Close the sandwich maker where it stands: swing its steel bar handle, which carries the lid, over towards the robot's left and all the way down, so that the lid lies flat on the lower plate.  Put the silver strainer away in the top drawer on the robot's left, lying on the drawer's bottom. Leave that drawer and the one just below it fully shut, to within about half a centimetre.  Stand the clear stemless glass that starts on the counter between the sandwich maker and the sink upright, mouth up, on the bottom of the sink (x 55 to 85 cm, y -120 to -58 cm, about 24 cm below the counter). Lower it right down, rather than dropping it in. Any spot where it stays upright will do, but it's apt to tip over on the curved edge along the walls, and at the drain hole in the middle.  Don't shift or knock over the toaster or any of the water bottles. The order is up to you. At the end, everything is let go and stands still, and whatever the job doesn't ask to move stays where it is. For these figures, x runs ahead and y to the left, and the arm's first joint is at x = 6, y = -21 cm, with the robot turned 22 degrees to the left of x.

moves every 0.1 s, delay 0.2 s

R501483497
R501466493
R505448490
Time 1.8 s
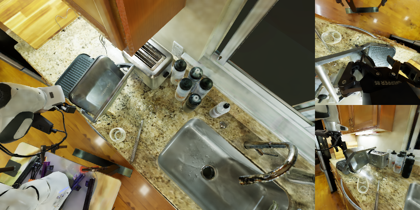C576 R390686296497598518409490540083e350587177

R509436487
R523443487499502501500
R536455488498502502500
R544469491497502503500
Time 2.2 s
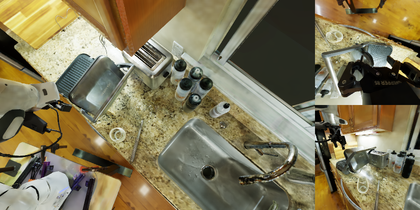C576 R390675295496598519409488540083e349588173

R550483496497502504477
R552492500496501504477
R552498503495501505480
R553500505495501505489
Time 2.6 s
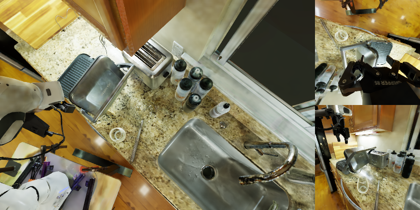C576 R401665293493598520411485543076e350588173

R553499506495501505500
R552498507496501506500
R551497507496501507500
R551496508497501507500
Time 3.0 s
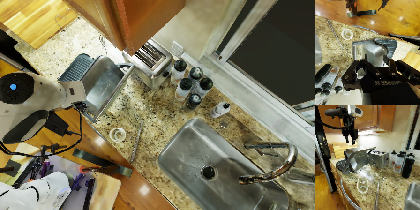C576 R416665293490598516413483546060e356586183

R550496508497501507500
R548505510497501507500
R546514511497501507500
R537516510498500506500
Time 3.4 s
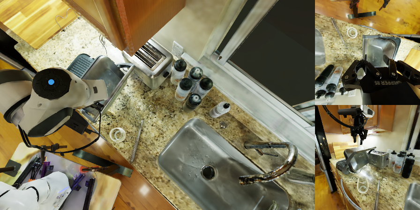C576 R430665294485598514415480549060e362585194

R525520509498500504500
R513521508499499503500
R504520507
R500518507
